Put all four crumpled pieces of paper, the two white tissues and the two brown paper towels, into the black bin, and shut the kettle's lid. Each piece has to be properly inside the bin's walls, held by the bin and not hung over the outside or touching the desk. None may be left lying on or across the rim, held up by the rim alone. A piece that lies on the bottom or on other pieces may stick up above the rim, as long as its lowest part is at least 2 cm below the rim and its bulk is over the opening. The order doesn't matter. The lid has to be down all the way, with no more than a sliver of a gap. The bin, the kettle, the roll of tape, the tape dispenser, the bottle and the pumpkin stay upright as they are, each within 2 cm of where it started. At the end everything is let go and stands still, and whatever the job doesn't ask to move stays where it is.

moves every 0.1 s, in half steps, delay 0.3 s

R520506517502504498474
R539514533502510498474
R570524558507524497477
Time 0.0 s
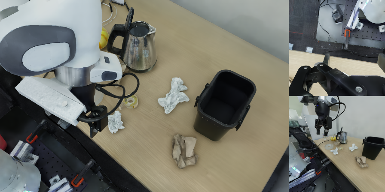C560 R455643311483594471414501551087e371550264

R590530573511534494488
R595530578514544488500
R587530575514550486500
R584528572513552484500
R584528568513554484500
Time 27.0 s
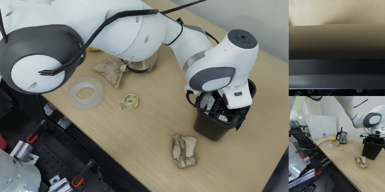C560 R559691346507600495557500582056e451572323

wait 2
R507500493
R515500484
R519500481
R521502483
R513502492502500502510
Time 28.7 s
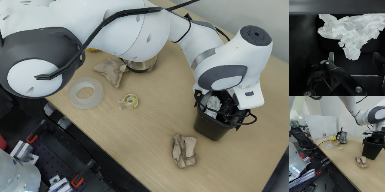C560 R564683342508600495557499582074e451571321

R500496502
hold
hold
hold
hold
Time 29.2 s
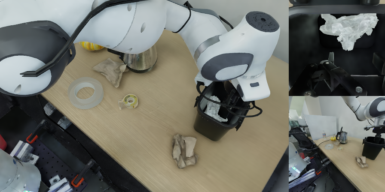C560 R563676343507600495558500582074e448568320

R502474500
R500446500
R496410499
R494396499
R463418516498488500482
R430444532498478500482
R397474547498462498485
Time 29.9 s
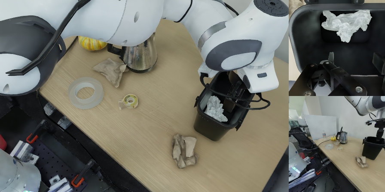C560 R564663343508600495557499582074e445564318

R394480546499450496495
R396496540501442494500
R402504541501436494500
R409512538501434494500
R413512539501434494500
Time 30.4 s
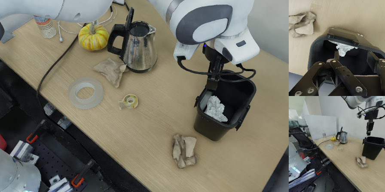C560 R544651353510599496527501596056e429552313

R415516539503434494500
R415518537503432494500
R415522537505432497500
R415522539505432497500
R415524541507434497500
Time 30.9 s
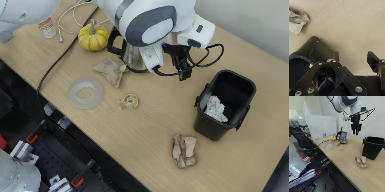C560 R518654365515599506459501591056e414545305

R413526541507434497500
R408530542507436497500
R408532544507440497500
R404538546506448499500
R406542546506454499500
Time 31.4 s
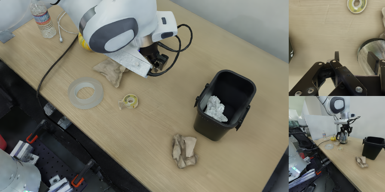C560 R498660375511598517416500554056e406543301

R434540532504470499500
R462538520504486501500
R491522505
R497506504
R500494502
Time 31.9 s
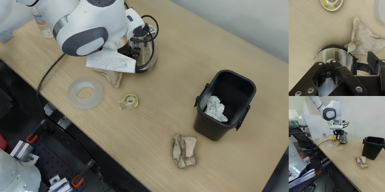C560 R476671386504597523401500516056e404542302

hold
hold
hold
R492526497500498500484
R489552494500496500484
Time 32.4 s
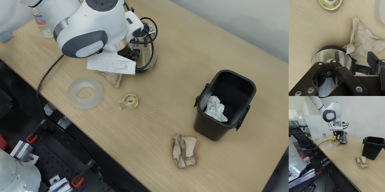C560 R476672386503597524401500515056e405543304

R490586498500494498487
R495598507500494498500
R498580514
R503554517
R504530515
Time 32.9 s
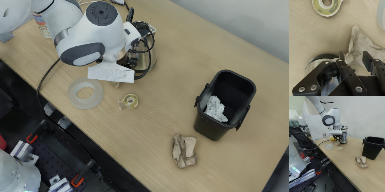C560 R473684385502597524401500512039e409545310

R503530509
R503520505
R504506503
R502496500500500500460
R500496500500500500460
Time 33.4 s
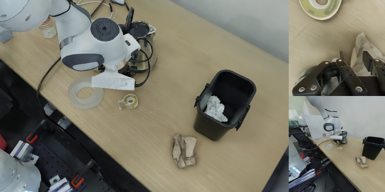C560 R473697388502597524401500511039e415549321

R500498498500500500463
R500498498500500500473
R500500498500500500483
R500500500500498500492
R500500500500498500492
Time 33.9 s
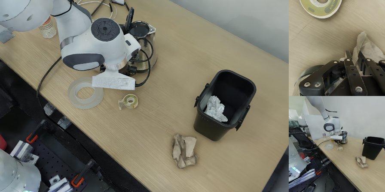C560 R473697388503597524401500511008e415550322

R500500500500500500492
hold
R491494493
R482486485
R477482482
R478482486
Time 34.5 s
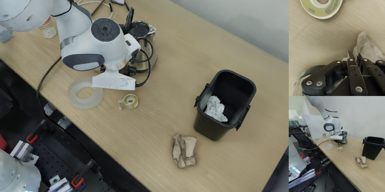C560 R473697388502597524401500510008e415549321

R489492492
R496498497
hold
hold
hold
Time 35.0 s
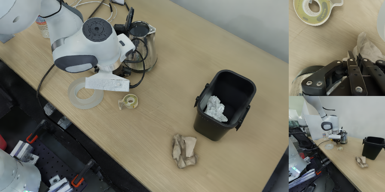C560 R469693385503597524401500511008e411546315

R495478491
R491454482
R498416459
R509400441
R546402428498508502492
R568414428496514501492
R594426442494518501492
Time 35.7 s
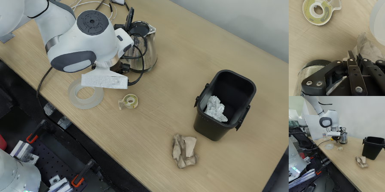C560 R469681380503597524401500510008e406543306

R602428455494520501492
R611434467492522501492
R614442469491524503492
R620450470491526503492
R622448469493526503492
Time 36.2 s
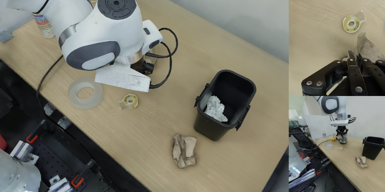C560 R491659364506598521404500526008e399541293

R621454464493526503492
R621458462493526503492
R624468459493522503492
R624470459493520503492
R622482460495518503492
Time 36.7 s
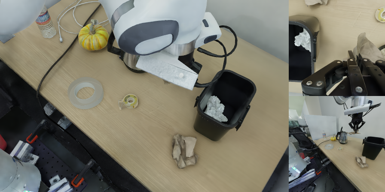C560 R526645353508599512415501552008e414545302

R617490462497514504492
R583508475499508504492
R553518486
R518512501
R506500503
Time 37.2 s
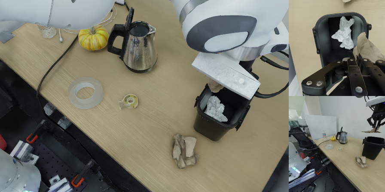C560 R553641342508599506423502564007e431552310

R500496502
hold
hold
hold
hold
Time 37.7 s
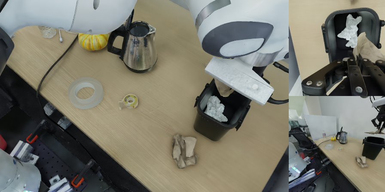C560 R558643341507600506423502564007e437556311

hold
hold
R502522502
R502546502
R504576503
R504586503
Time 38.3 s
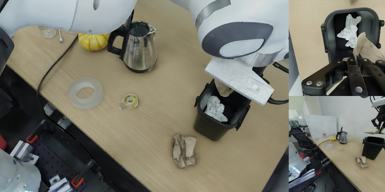C560 R558644341507600507423501564007e438556312

R502580502
R502572500
R502554500
R502542500
R502530502
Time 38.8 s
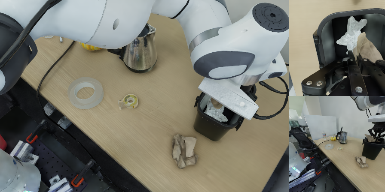C560 R558663342507600506423501564007e441559314

R502526502
R502516500500500498514
R502506500500500498513
R500498502500500500513
hold
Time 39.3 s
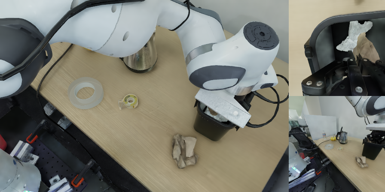C560 R558672341507600507423501564007e444562315

hold
hold
hold
hold
R500474500
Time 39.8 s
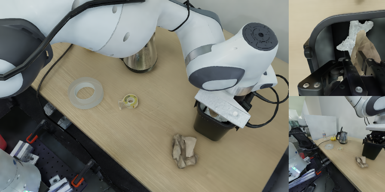C560 R558673342507599507423501564021e443561315

R500450500
R497418495
R491410491
R460434469498496502540
R431462449498490502540
R408492429495476503540
R402500426495464503540
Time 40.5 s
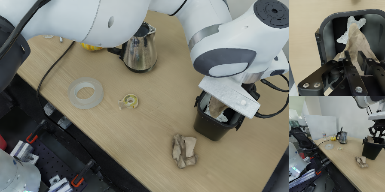C560 R555654340507600507422501563023e436555311

R403526434493458505540
R406546441493456503535
R424574458494462501526
R436588470494466501517
R470576485496480499507
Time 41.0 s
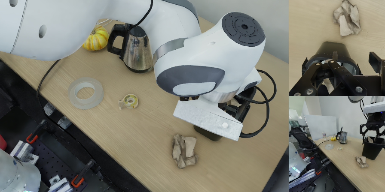C560 R533656324501600504408500539066e422547302

R494556497498490500500
R508522503
R504506503
R504496501
hold
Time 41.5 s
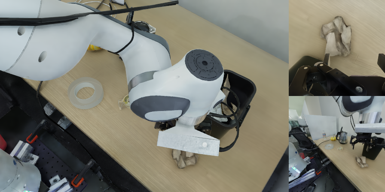C560 R522673318500600500402500518087e421546301

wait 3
R512526502
R524550504
R536584504
R538594506
R524578504
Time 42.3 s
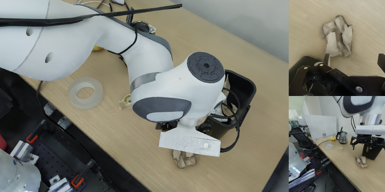C560 R523676318499600500402499518087e424547303

R510554504
R502532502
R500528502
R502520502
R502506502
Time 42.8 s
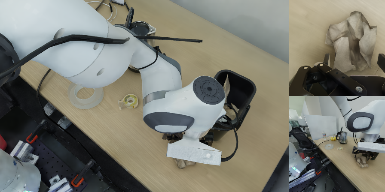C560 R528695319499600500402499518087e438556310

R502494502500500498460
R502494500500500500460
R500498500500500500460
R500498500500500500460
R498500500500500500460
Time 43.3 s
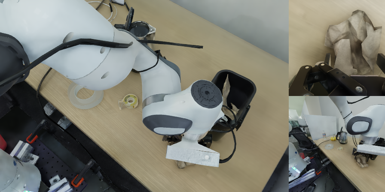C560 R529698319500600500402500518074e439557310

R498502500500500500460
R498502500500500500460
R498502500500500500465
R500502500500500500466
R500502502500500500466
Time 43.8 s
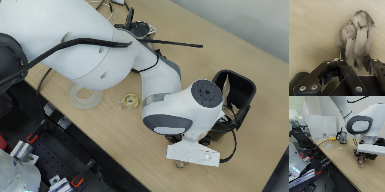C560 R529698319500600500402500518035e439557310

R500478502
R500456502
R495418495500510500490
R488396486502518502490
R481386479501530504490
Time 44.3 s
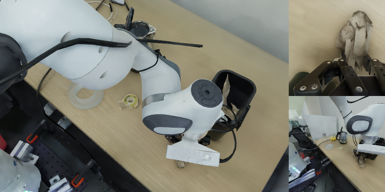C560 R529695320500600500402500518034e436555308

R479384477503540505490
R491380491501528504490
R501376504502514502490
R529390533500506502490
R547406548
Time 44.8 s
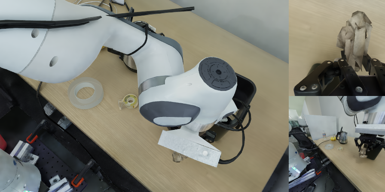C560 R525670316498600502409497541034e424547302

R574444570
R587466580
R594492586
R592498585
R587506580
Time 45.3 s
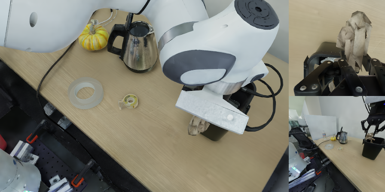C560 R537647327497600503410497544034e424548303

R581514576
R557518551
R532520529
R509504507
R504492503
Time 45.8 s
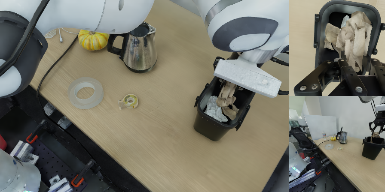C560 R560652350497600502410496544034e444563316

R502488502
R500492502
R500492502
R500492500
R500494500
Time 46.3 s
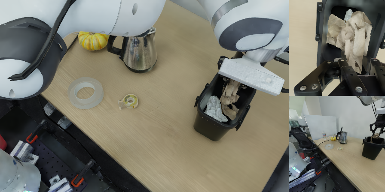C560 R561654350497600503411496544034e448566318

hold
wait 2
R500520500
R502540500500502500490
R504558501
R504560503
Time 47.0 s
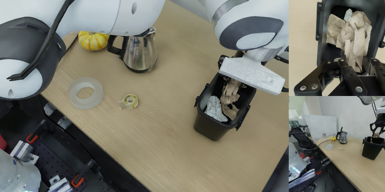C560 R561653350497600503411496545034e448566318

R500546502
R500536500
R502526498
R502526500
R502516500500500498514
